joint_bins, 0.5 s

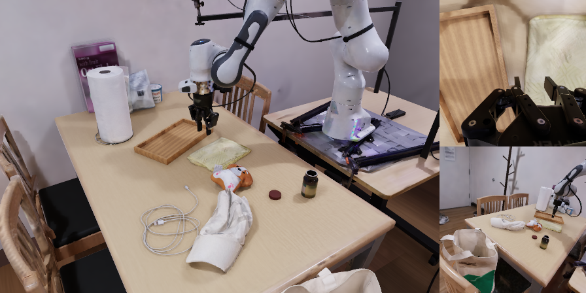R joints -15 24 -10 -125 8 149 -49, 502 -242 72, 0 0 -100, -32 95 0, 44. Camera 1024 789 691, -43 -74 -52, -87 50 -1

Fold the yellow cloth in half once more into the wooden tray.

123 149 134 134 132 142 125 126
